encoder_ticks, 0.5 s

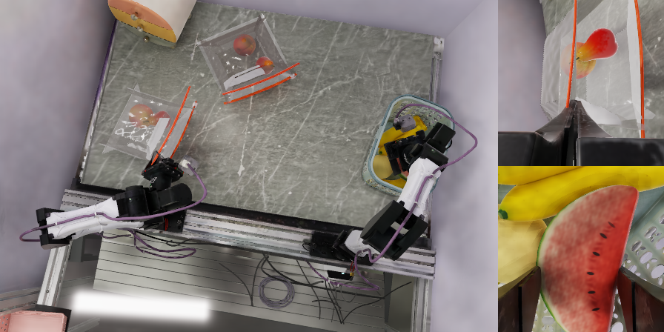R joints -27 93 66 -46 -12 -55, 300 -448 84, 35 5 -93, 49 -86 13, 71. L joints -67 29 33 -60 -65 -2, 172 289 181, 93 13 -36, -18 -67 -72, 2. Camera -52 -11 1371, 19 3 -98, 17 -99 0
1746,3101,2798,1524,1911,1418,71,1291,2374,2428,1365,1314,2029,2

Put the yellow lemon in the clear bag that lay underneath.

1748,3094,2879,1431,1905,1420,66,1291,2374,2428,1365,1314,2029,1
